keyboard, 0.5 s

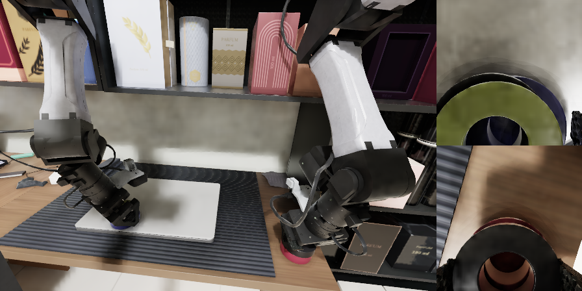R 202 356 317, -8 92 39, 98 0 18, 71. L -235 360 386, 23 92 31, 82 -1 -57, 93. Camera 398, 1 38 93, 100 -4 0

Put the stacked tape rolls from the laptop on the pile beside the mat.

R> r2 w2 i1 z23 L> a1 r2 w1 x39
